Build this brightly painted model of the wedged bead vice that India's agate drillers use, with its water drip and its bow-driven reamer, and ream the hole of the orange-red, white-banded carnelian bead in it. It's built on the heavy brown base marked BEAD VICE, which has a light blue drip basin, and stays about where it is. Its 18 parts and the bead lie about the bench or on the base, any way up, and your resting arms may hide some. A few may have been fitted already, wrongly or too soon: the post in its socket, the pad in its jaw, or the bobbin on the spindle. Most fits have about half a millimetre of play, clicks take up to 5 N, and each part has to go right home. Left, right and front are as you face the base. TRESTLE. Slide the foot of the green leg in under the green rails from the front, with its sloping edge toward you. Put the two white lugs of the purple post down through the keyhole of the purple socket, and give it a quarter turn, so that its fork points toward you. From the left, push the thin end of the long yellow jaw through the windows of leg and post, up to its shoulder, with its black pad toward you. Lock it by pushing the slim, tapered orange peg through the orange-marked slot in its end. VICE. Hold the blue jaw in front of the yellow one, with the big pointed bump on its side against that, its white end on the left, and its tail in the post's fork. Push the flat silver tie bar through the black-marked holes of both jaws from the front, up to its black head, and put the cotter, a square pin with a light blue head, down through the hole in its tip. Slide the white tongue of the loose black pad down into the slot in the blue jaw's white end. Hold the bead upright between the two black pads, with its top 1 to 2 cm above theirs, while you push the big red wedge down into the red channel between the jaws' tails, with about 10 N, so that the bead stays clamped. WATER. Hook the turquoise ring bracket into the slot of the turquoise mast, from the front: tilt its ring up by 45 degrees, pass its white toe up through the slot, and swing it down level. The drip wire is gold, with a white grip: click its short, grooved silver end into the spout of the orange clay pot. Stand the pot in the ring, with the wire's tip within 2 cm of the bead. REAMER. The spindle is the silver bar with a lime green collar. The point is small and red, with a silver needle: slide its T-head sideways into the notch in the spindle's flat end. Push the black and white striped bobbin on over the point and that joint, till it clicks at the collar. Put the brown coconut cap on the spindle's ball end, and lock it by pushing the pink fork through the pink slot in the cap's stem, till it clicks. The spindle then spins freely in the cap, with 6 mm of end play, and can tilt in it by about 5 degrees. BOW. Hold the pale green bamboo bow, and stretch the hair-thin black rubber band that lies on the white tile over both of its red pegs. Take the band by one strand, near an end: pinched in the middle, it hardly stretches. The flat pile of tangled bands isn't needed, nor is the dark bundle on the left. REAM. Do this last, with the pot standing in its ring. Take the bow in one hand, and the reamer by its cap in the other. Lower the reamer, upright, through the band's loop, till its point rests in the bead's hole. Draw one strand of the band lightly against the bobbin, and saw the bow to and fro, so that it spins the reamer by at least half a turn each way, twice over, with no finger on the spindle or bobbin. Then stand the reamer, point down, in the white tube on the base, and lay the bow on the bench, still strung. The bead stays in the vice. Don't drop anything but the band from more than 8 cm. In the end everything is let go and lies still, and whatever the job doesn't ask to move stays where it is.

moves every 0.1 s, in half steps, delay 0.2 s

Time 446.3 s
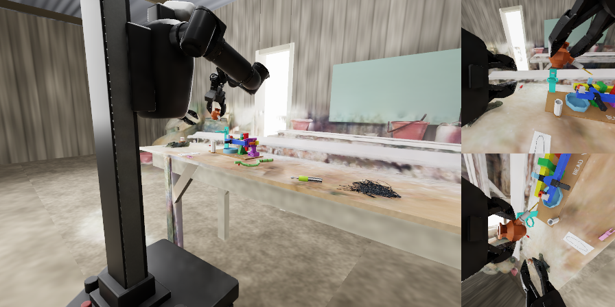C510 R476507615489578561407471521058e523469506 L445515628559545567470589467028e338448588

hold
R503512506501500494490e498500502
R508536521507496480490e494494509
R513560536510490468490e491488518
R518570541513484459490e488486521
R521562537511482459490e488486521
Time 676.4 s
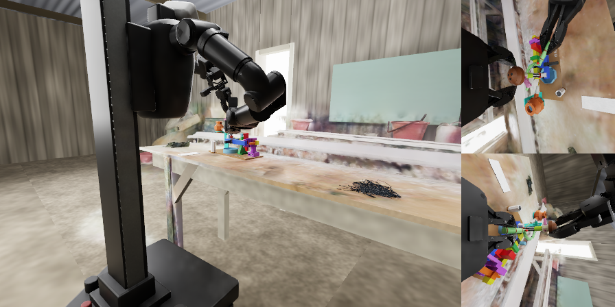C510 R502528579499527596600500501015e525487435 L502507603536589527441500581054e399430603

R501500518
R499500518
R499500504
R500500490
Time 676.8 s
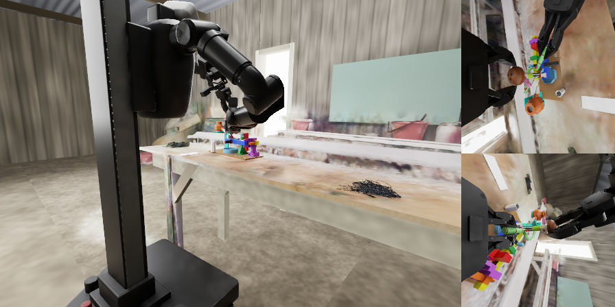C510 R502528583499527596600500501015e524489438 L502507603536589527441500581054e399430603

R502500477
R501500473
R503502471
R502500479
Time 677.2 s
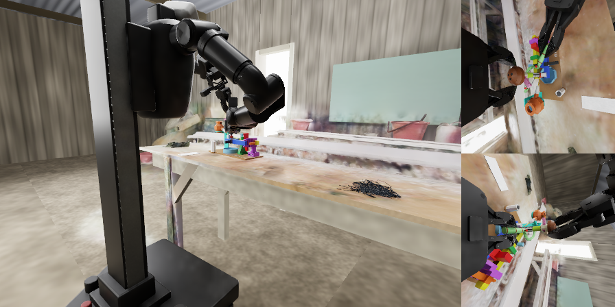C510 R502528580499527596600500502015e524488436 L502507603536589527441500581054e399430603

R500500480
R501500475
R501500471
R500500480
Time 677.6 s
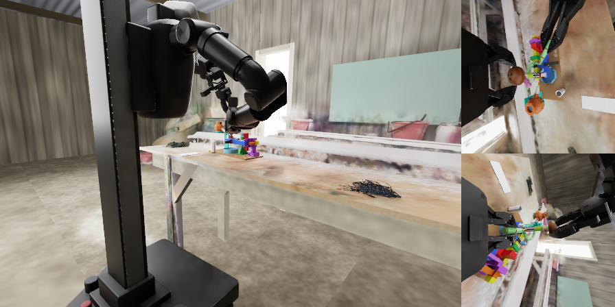C510 R502528576499527596600500501015e525485433 L502507603536589527441500581054e399430603

R501500484
R501500484
R500500498
R500500512
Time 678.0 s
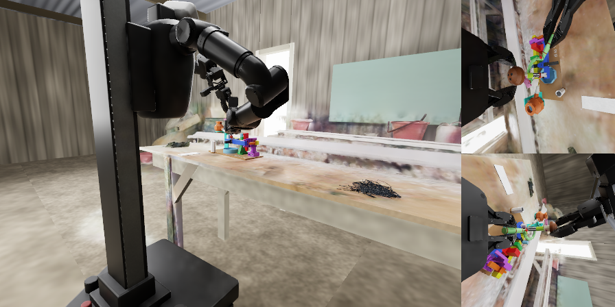C510 R502528571499527596600500501015e526483430 L502507603536589527441500581054e399430603

R499500525
R500500531
R500498531
R500498520
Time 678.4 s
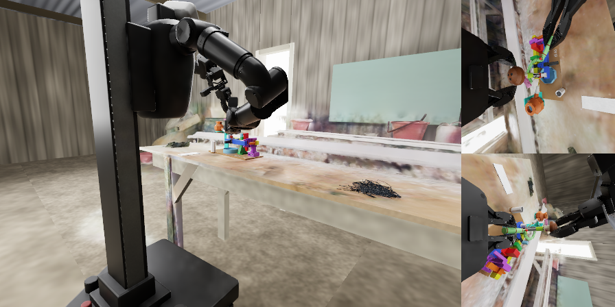C510 R502528574499527596600500501015e525484431 L502507603536589527441500581054e399430603

R500500522
R499500529
R500500531
R500500520
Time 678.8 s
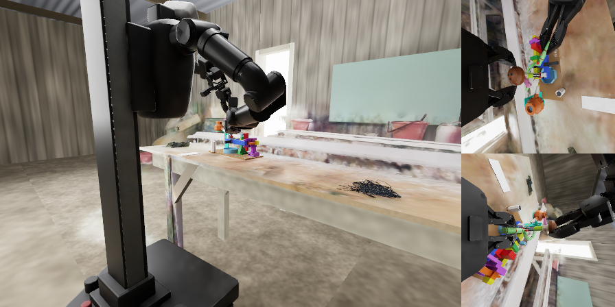C510 R502528579499527596600500501015e525487435 L502507603536589527441500581054e399430603

R501500516
R499500518
R499500506
R500500490
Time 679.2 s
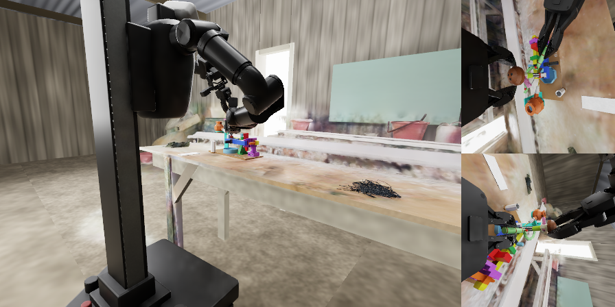C510 R502528583499527596600500501015e524489438 L502507603536589527441500581054e399430603

R502500477
R501500471
R501500471
R501500482
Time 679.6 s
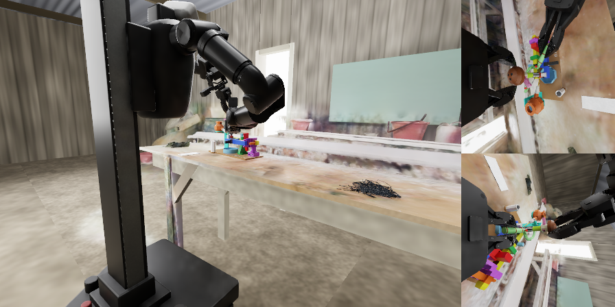C510 R502528580499527596600500502015e524488436 L502507603536589527441500581054e399430603

R502500479
R501500473
R501500471
R501502482
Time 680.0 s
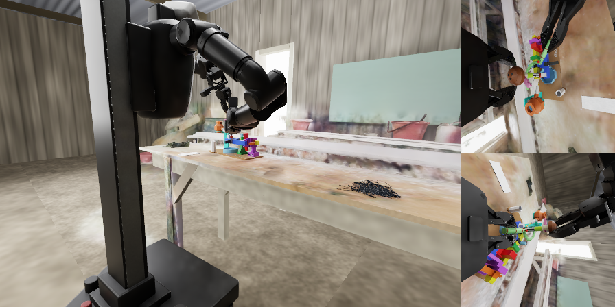C510 R502528576499527596600500501015e525486433 L502507603536589527441500581054e399430603

R501502484
R501500482
R499500496
R500500512
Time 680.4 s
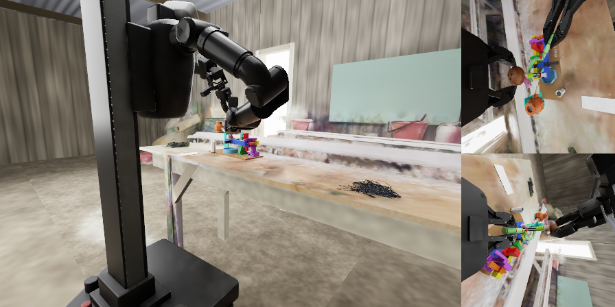C510 R502528571499527596600500501015e526483430 L502507603536589527441500581054e399430603

R499500525
R500498531
R500498533
R500498522
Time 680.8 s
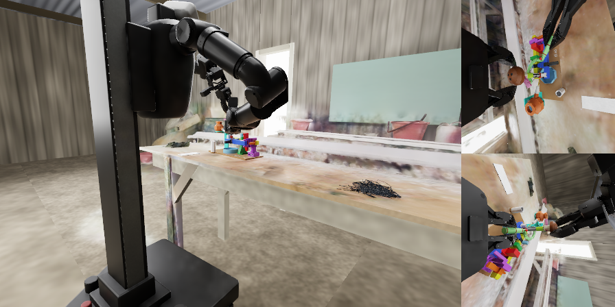C510 R502528574499527596600500501015e525484431 L502507603536589527441500581054e399430603

R500498522
R499500527
R500500531
R500500520
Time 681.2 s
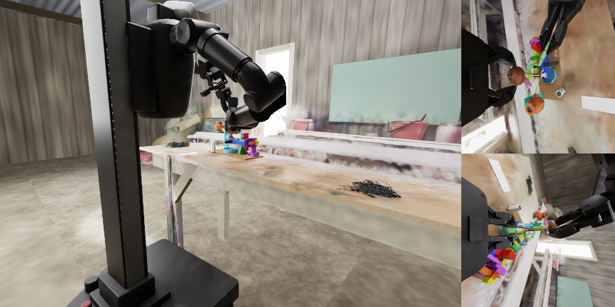C510 R502528579499527596600500501015e524487435 L502507603536589527441500581054e399430603

R501500518
R499500518
R499500504
R500500490
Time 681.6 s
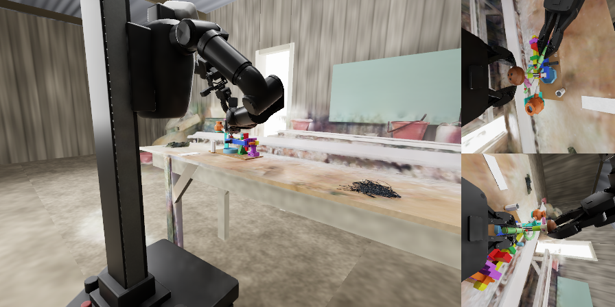C510 R502528583499527596600500501015e524489438 L502507603536589527441500581054e399430603

R501500482
R500500480
R502500479
R503500481
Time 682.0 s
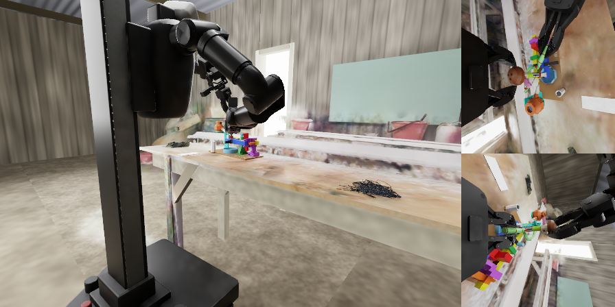C510 R502528581499527596600500501015e524488437 L502507603536589527441500581054e399430603

R501500484
R500500492
R500500492
R502500489
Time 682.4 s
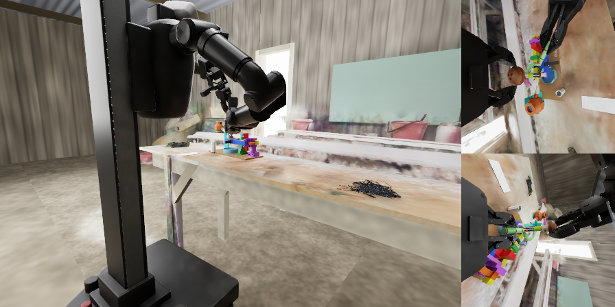C510 R502528577499527596600500501015e525486434 L502507603536589527441500581054e399430603

R502500487
R500500490
R500500490
R500500492
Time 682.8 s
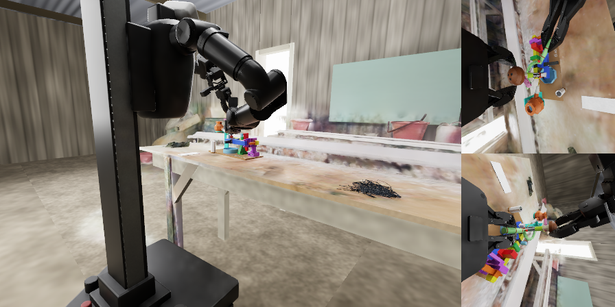C510 R502528575499527596600500501015e525485432 L502507603536589527441500581054e399430603

R500500492
R500498492
R500500492
R501500494
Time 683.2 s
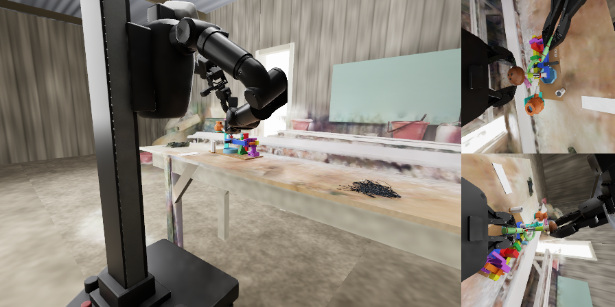C510 R502528574499527596600500501015e525484431 L502507603536589527441500581054e399430603

R500500492
R500498492
R500498492
R500500492
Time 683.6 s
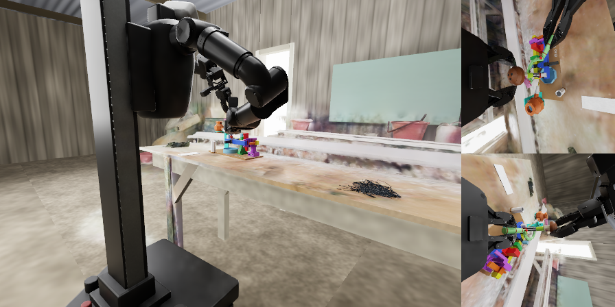C510 R502528572499527596600500501015e525483430 L502507603536589527441500581054e399430603

R501500494
hold
hold
hold
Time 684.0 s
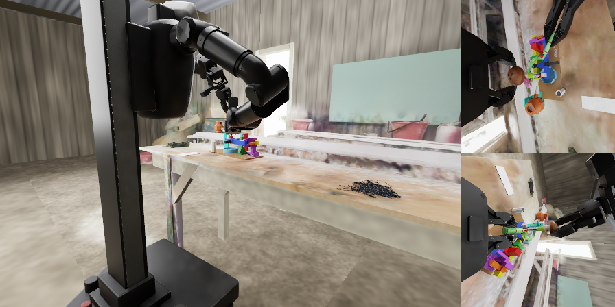C510 R502528571499527596600500501015e526483429 L502507603536589527441500581054e399430603

hold
R499498504
R500500510
R499500514
R500500512
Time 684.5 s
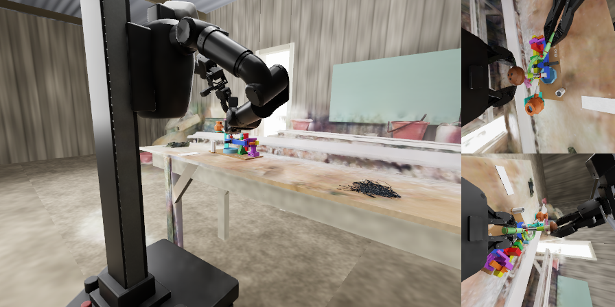C510 R502528571499527596600500501015e526483429 L502507603536589527441500581054e399430603

R500500510
R500500510
R500500510
R500500510
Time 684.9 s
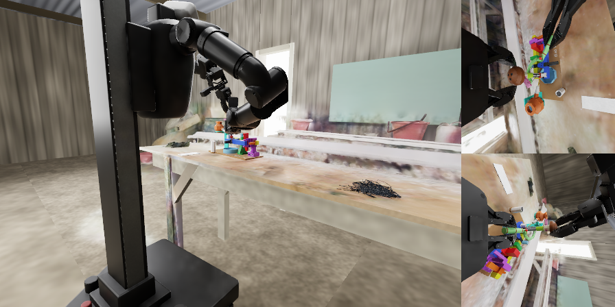C510 R502528573499527596600500501015e525484430 L502507603536589527441500581054e399430603

R500500510
R498500511
R498500511
R500500510
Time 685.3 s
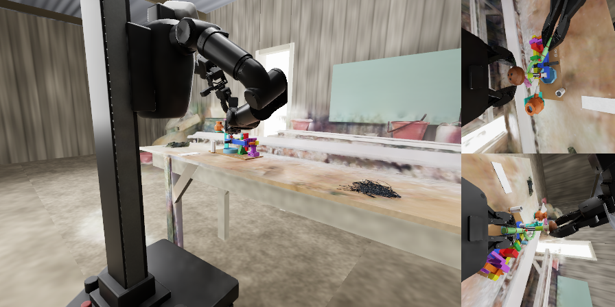C510 R502528575499527596600500501015e525485432 L502507603536589527441500581054e399430603

R500500510
R500500510
R500500510
R499500506
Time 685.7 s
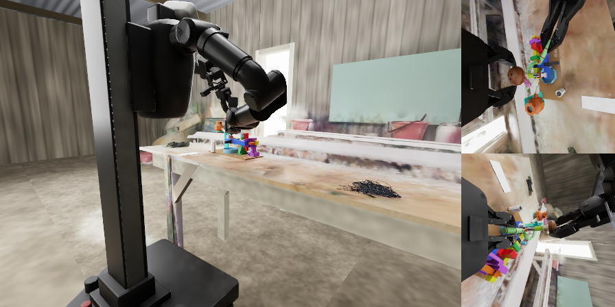C510 R502528576499527596600500501015e525486433 L502507603536589527441500581054e399430603

hold
hold
hold
R499500504
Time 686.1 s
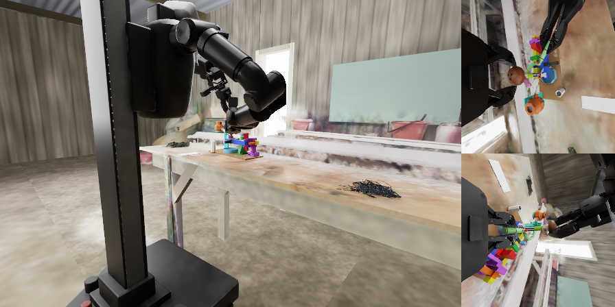C510 R502528577499527596600500501015e525487434 L502507603536589527441500581054e399430603

R500500508
R500500508
R499502504
R500502502
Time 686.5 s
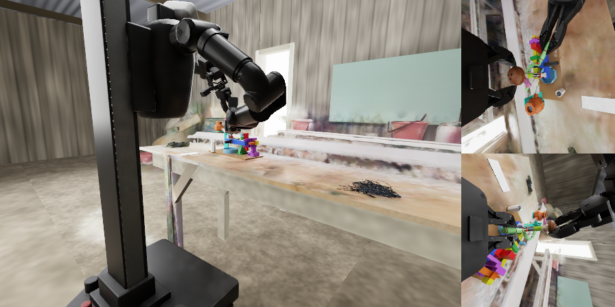C510 R502528578499527596600500501015e525487434 L502507603536589527441500581054e399430603

hold
hold
hold
R494500499
